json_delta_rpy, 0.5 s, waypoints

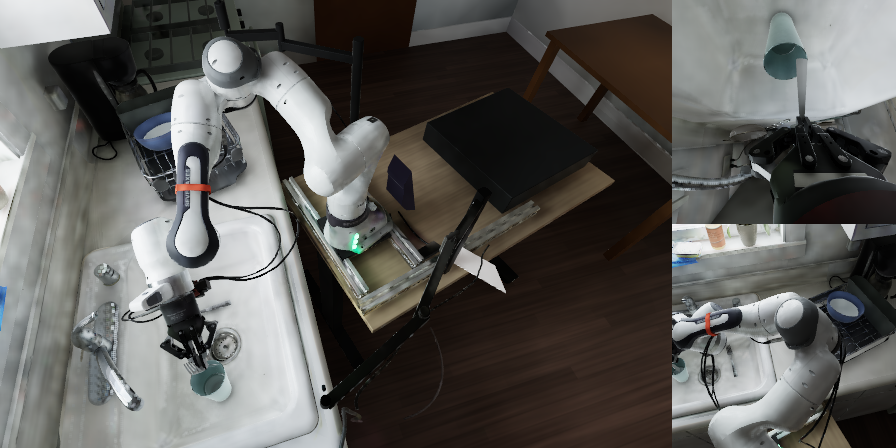R 507 211 67, 8 81 -58, -99 14 7, 10. Camera 336 534 922, -28 -49 -82, -87 49 0

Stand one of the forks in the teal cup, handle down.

{"arm": {"position": {"x": 25.2, "y": 16.8, "z": 14.1}, "rotation": {"roll": 5.4, "pitch": -4.6, "yaw": 3.3}, "grip": 0.00}}
